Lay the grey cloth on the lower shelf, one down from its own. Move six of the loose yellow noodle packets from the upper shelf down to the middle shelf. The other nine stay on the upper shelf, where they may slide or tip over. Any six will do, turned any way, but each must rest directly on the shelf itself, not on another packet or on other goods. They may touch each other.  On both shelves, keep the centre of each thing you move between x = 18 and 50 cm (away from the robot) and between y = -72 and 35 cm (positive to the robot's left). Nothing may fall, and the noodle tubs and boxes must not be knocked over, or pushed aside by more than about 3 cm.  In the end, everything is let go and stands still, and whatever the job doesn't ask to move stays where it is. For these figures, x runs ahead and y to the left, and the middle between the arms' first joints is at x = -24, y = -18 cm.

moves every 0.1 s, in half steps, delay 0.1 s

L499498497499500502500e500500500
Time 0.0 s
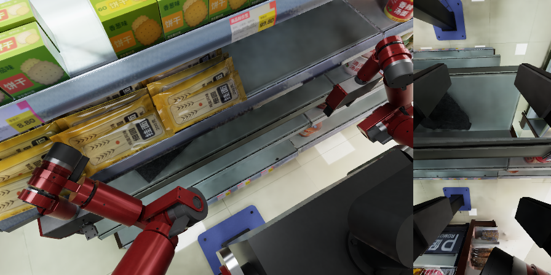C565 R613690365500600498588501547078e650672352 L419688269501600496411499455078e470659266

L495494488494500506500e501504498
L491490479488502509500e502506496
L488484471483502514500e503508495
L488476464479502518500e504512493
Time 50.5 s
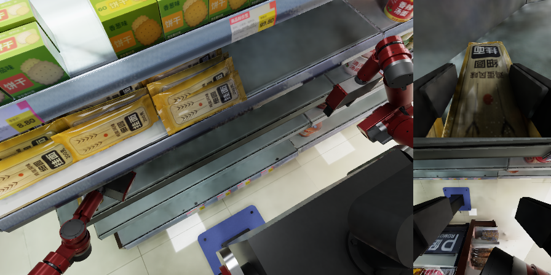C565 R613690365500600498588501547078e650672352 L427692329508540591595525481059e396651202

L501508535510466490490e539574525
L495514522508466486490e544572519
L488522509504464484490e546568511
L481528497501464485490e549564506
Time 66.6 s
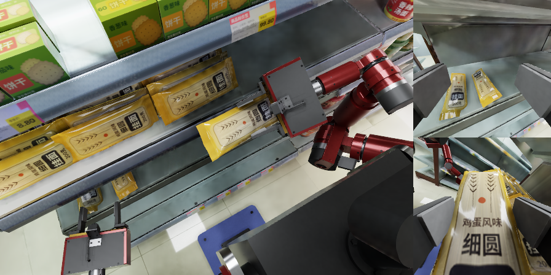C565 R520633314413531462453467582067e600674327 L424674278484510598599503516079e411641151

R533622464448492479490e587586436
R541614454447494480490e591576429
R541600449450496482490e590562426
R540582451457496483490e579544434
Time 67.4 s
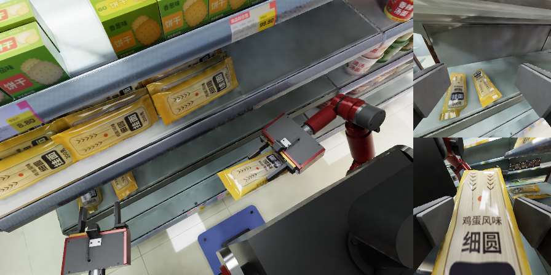C565 R532661300420522444447519582068e624692308 L424674278484510598599503516079e411641151

hold
hold
hold
R493524551500516496490e513502505
R490588686498554483490e548508521
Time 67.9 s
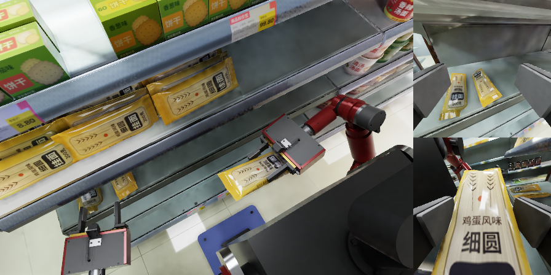C565 R530666311415524454458521588068e629693310 L424674278484510598599503516079e411641151

R534662839503594470490e587508541
R542612725505560478490e560504528
R613618753511566472490e568498530
R593588705511554481490e552498521
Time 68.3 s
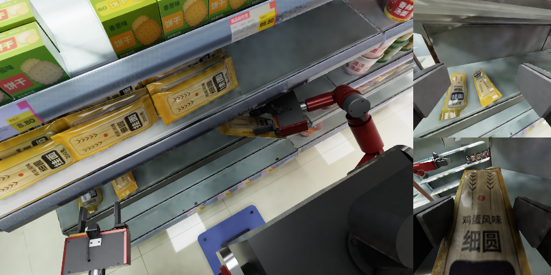C565 R542691366409541502511519598068e639693314 L424674278484510598599503516079e411641151

R665594724516560475490e565494522
R631568674513548480490e548494517
R661556656512544477490e552490517
R669548658516546479490e549490515
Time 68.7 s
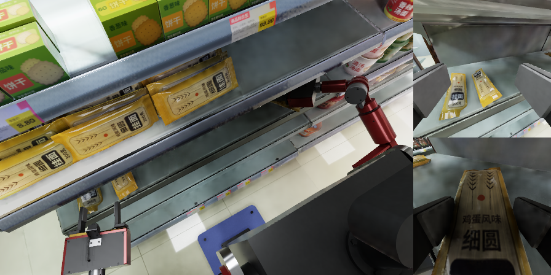C565 R573706405424552539548505588067e650693318 L424674278484510598599503516079e411641151

R588520568507520490490e526494507
R516504509
hold
hold
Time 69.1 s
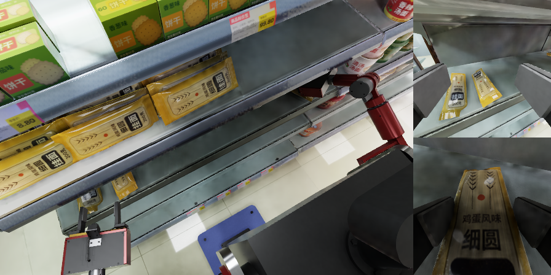C565 R584709414430554547556500583067e655692319 L424674278484510598599503516079e411641151

hold
R500508500
R500514500
R500508500500500500514
R500502500500500500511e484504496
R500500500500500500505e483504498
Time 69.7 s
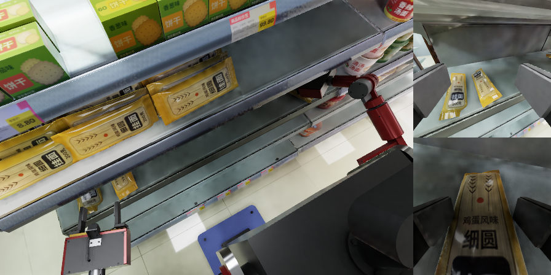C565 R584711414430554547556499583079e654692319 L424674278484510598599503516079e411641151

hold
hold
hold
R500492500
R500482500
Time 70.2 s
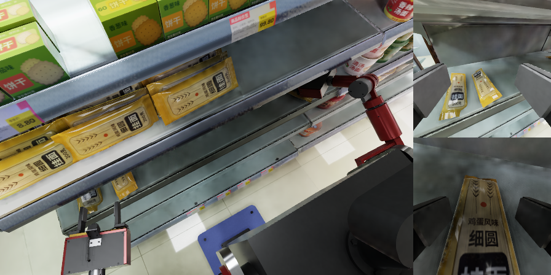C565 R584710414430554547556500583078e653692319 L424674278484510598599503516079e411641151

R510464494
R518452487e484504500
R519460478514492499491e490508481
R507466470527482501491
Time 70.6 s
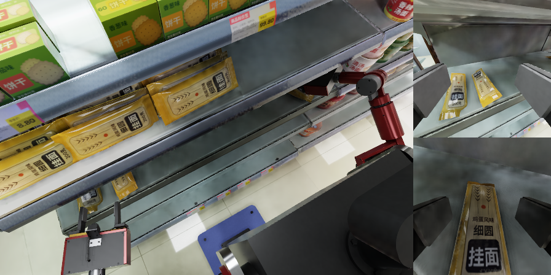C565 R587700410428550548551493586071e654693316 L424674278484510598599503516079e411641151

R511478463527480501500
R516478463528480499500
R514480462528482499500
R513478464528482499500
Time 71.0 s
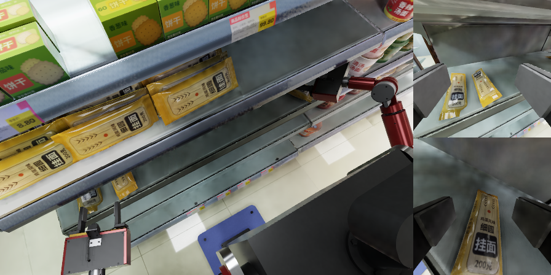C565 R589695402420539546538473589070e660693309 L424674278484510598599503516079e411641151

R512478461528482499500
R514476462528482499500
R512478461528482499500
R512476461530484500500
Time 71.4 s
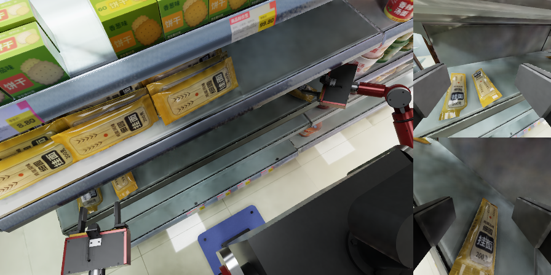C565 R591690394415531542526456586070e666692303 L424674278484510598599503516079e411641151

R512476461528484499500
R512476461528484499500
R512476461530484500500
R512476461530484500500
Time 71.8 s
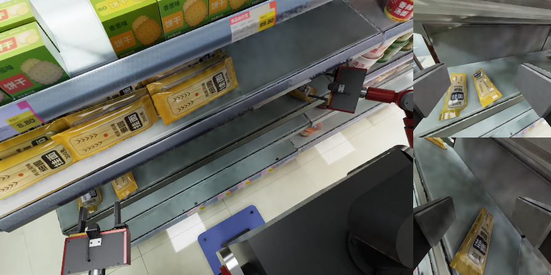C565 R593684385409521536516437576070e670691298 L424674278484510598599503516079e411641151

R510474460530486498500
R510474460530486498500
R510474460530484500500
R510474460530484500500
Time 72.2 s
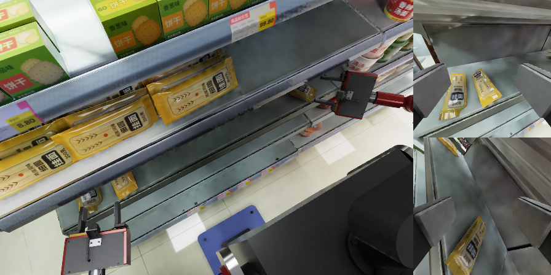C565 R595678376405514529507420560070e673690293 L424674278484510598599503516079e411641151

R509474462531484501500
R508474461531484501500e516492491
R505474462530484500500e516492495
R505478462530484500500
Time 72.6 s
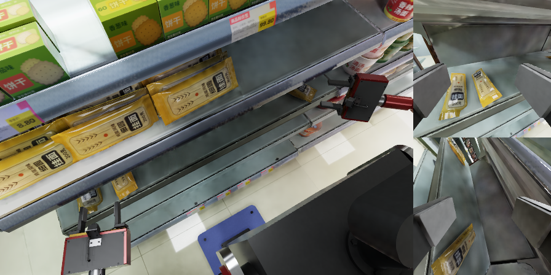C565 R596672367402508519500408540070e675689292 L424674278484510598599503516079e411641151

R499470468530484503500
R494464474532484504500
R491460479533484502500
R489458483533484502500
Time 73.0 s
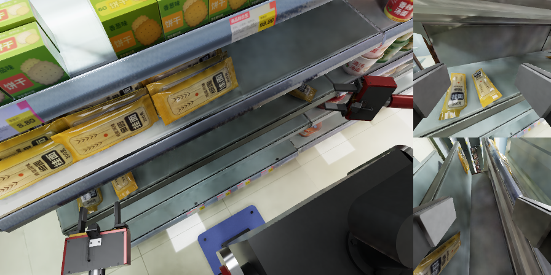C565 R594663360400502506499401513070e675689296 L424674278484510598599503516079e411641151

R486456483533484502500
R485454485532484504500e504496548
R484452487534482505500e503494554
R484454487535482503500
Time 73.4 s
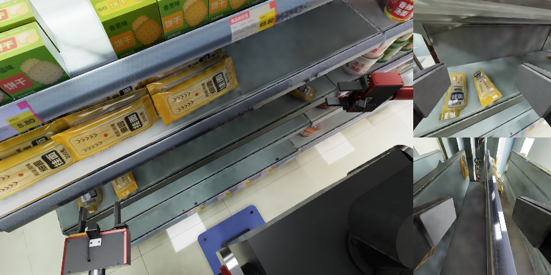C565 R591653356400500492501401488070e674689306 L424674278484510598599503516079e411641151

R482452488535484503500
R480452487535486503500
R480452487535486503500
R479452489534484505500
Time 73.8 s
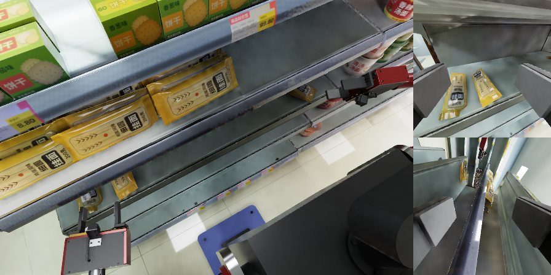C565 R587643353402501480506407464070e671687320 L424674278484510598599503516079e411641151

R475452487534486505500
R474454486535488503500
R473458487535486503500
R470460488535488503500
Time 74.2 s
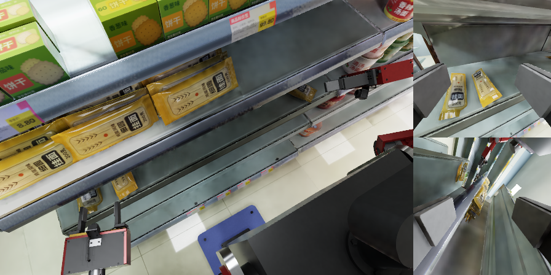C565 R581634350404505471513419442070e666683333 L424674278484510598599503516079e411641151

R466464488536490506500e474476556
R460468490536490506500
R457470490537492504500
R457468490536492506500
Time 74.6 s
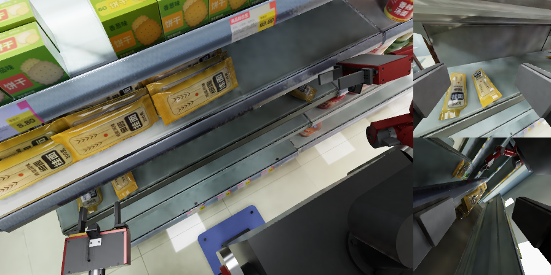C565 R572627348406510467520438424070e659678344 L424674278484510598599503516079e411641151

R457468490536492506500
R455468491537492504500
R473480495521494503500
R495492497
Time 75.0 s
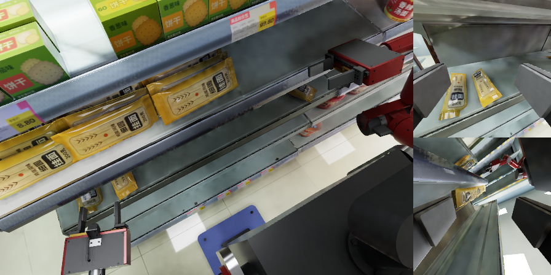C565 R565623346408515465525455415070e652673351 L424674278484510598599503516079e411641151

hold
hold
R482498508497500501500e490500501
R430494528493502505500e466492511
R371496544493502505500e441480520
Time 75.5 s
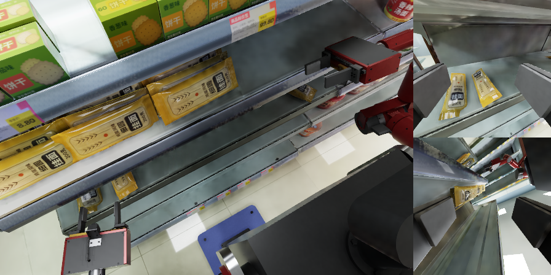C565 R554622351407511466525452416070e645670354 L424674278484510598599503516079e411641151

R334512546496504500500e421468528
R325528541502506496500e419464524
R350536528509506496500e430468516
R406528513509506496500e455480507
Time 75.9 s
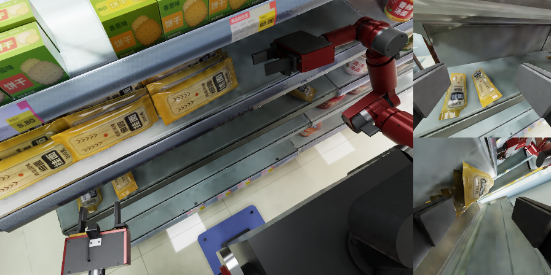C565 R523627359405513471521454414070e635666358 L424674278484510598599503516079e411641151

R465512501e483492502
R496502500
hold
hold
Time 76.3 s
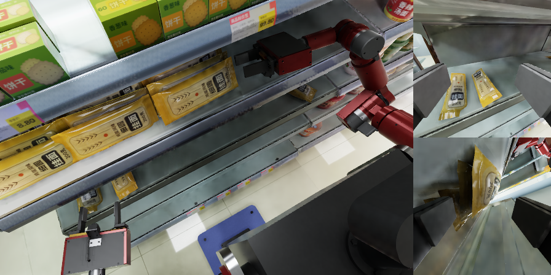C565 R519628359405514472519455413070e630664358 L424674278484510598599503516079e411641151

hold
R496500486
R493500476
R494500481
R489500487
R483500486
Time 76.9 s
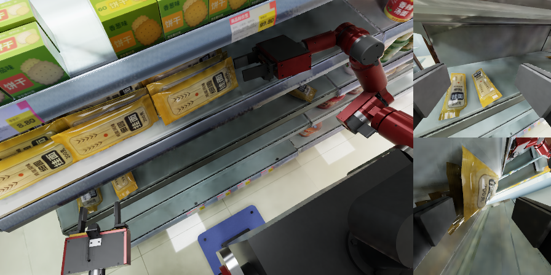C565 R517628356405514472519455413070e629665357 L424674278484510598599503516079e411641151

R483500486e474508488
R483500489e473510487
R484498487
R488500489
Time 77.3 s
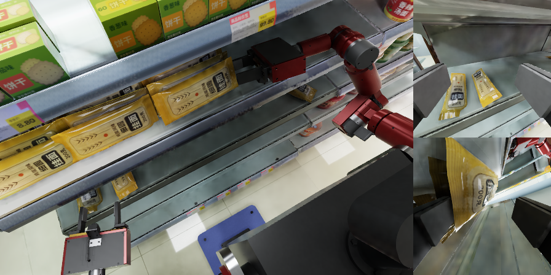C565 R514628354405514472519455413070e625666356 L424674278484510598599503516079e411641151

R497500485
R507500479
R511502479
R513502480
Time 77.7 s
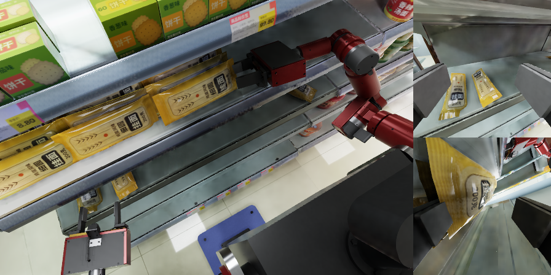C565 R514628350405514472519455413070e624667355 L424674278484510598599503516079e411641151

R499502490e488510489
R482502499e476504489
R478498495
R480498491
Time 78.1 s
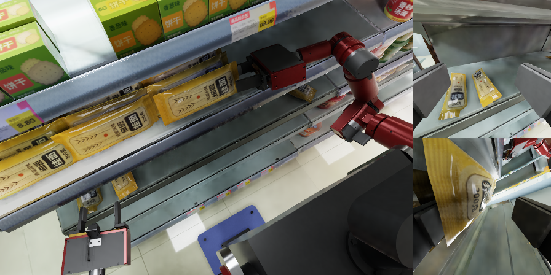C565 R512628348405514472519455413070e622668353 L424674278484510598599503516079e411641151

R483500486
R484500482
R494500481500498500482
R506500481499498502482e493512487
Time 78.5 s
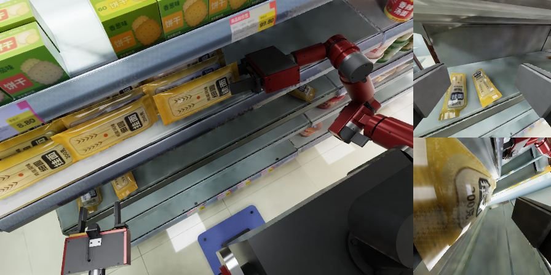C565 R510628345405514471520455413057e620668352 L424674278484510598599503516079e411641151

R510500485499500502476e495514484
R509500484500500500481
R509500484500500500476
R509500484498500499480
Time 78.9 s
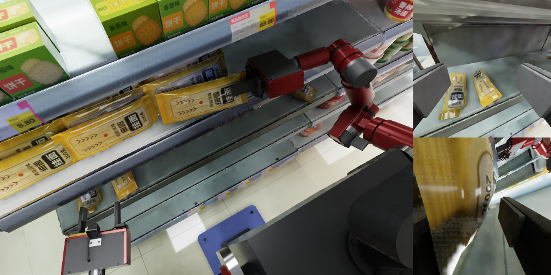C565 R512628342405513471520455413022e620670350 L424674278484510598599503516079e411641151

R505502491498500499478
R501502498500500500482
R500500500500500500490
R500500500500500500490
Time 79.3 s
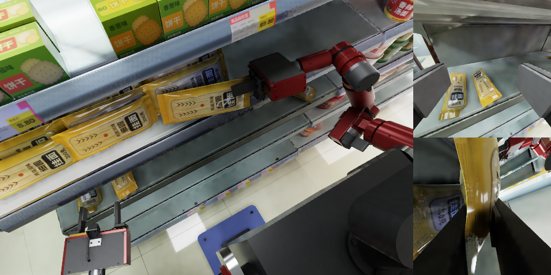C565 R512628341405514471520455413010e621670350 L424674278484510598599503516079e411641151

R500500500500500500490
R517486502
R533472506
R536460481502494501490
R533456452502486501491
R533454443500484500491e478484506
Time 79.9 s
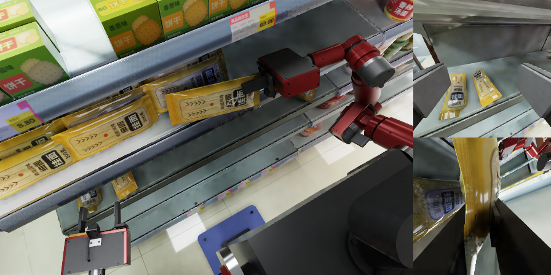C565 R519621336407514466525455414010e621668353 L424674278484510598599503516079e411641151

R533454443500486500491e474484506
R531452439501486503491
R532454440501486503491
R518474467499492502491
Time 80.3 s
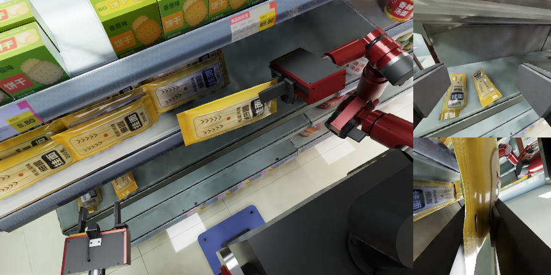C565 R527611323411514456534455417010e617664355 L424674278484510598599503516079e411641151

R503492495
hold
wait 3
R501522494497498496491e513508500
R503582477488492484491e551532494
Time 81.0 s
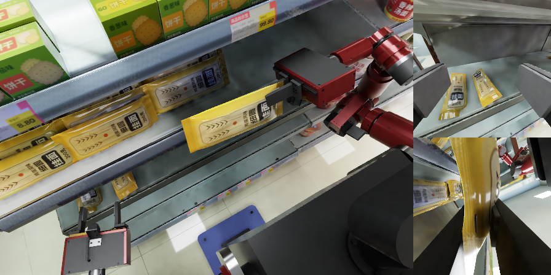C565 R527612321412514454535454419010e621665354 L424674278484510598599503516079e411641151

R513652455475486471491e595554481
R531694435462484461491e626562466
R550700420453484456491e633554456
R555668423455490462491e617536457
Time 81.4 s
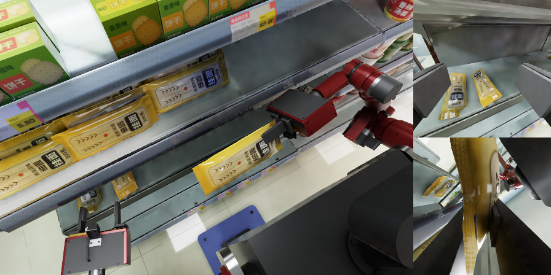C565 R533648307423520439529426439010e638673350 L424674278484510598599503516079e411641151

R542604448470496475491e575518470
R520544479491498488491e529506488
R504510497
hold
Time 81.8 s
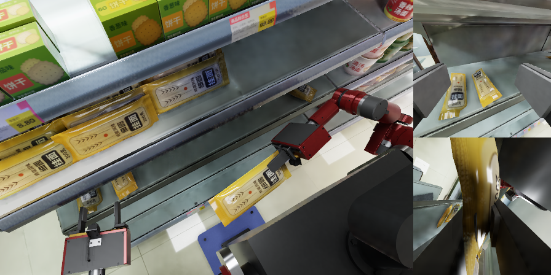C565 R539661300427521435521416450010e651678344 L424674278484510598599503516079e411641151

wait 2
R492500519500506504491e506506494
R470506572503526515491e519516474
R457524643510550524491e537528452
R472554699519568524491e551534432
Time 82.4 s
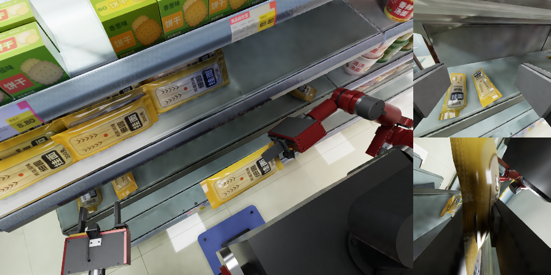C565 R532664324409512459517423438010e657681337 L424674278484510598599503516079e411641151

R508588732530578516491e561532417
R558620736539578503491e565524410
R602636710546572491490e565516410
R626630666545560481490e558506418
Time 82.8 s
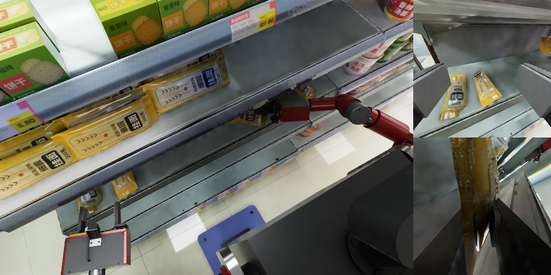C565 R546688373403514519477449417010e668686321 L424674278484510598599503516079e411641151

R619606612535544478490e546498436
R578566558520524484490e528496461
R530528516507508492490e510498485
R505506503
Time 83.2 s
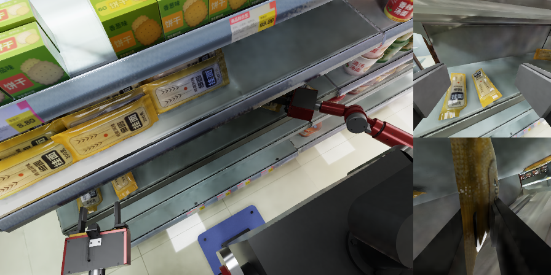C565 R560699384409519537459463417010e674686313 L424674278484510598599503516079e411641151

hold
hold
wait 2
R500508500
R500518500
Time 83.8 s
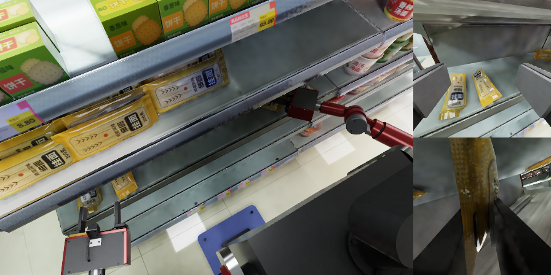C565 R560700384409519537459463417010e675685313 L424674278484510598599503516079e411641151

R500518500
R502516501
R502508501500500500518
R500502500500500500518
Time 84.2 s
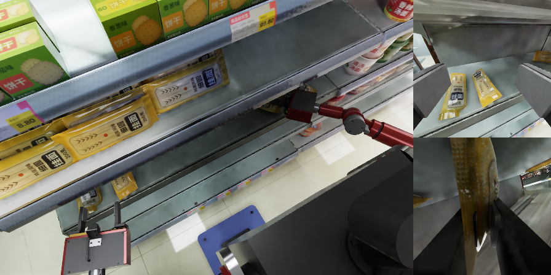C565 R560703384409519537459463417019e676685314 L424674278484510598599503516079e411641151

R500500500500500500508
hold
hold
hold
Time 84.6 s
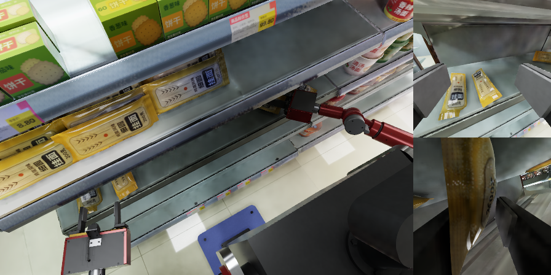C565 R560703384409519537459463417028e677684314 L424674278484510598599503516079e411641151

R513490500500500500520
R530480500500500500520
R538476500500500500513
R542474502500500500507
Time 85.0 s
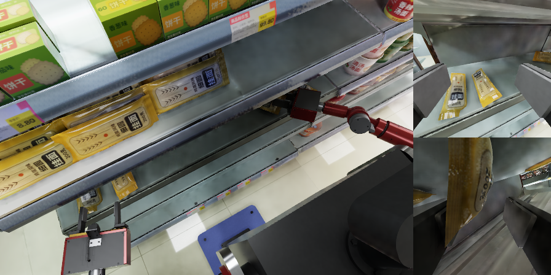C565 R565699384409518537459463417053e681681314 L424674278484510598599503516079e411641151

R546470502501500498509
R548468503501500498507
R521456470494486499510
R494444440488472498508
